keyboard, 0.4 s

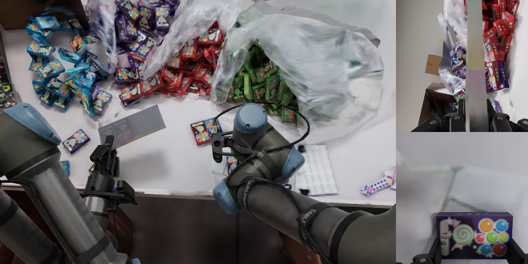R 130 1013 372, 0 100 0, -6 0 100, 71. L -249 899 399, 10 6 99, 21 97 -8, 23. Camera 1023, 0 90 43, 100 0 0

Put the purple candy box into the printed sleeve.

R> w4 L> x23
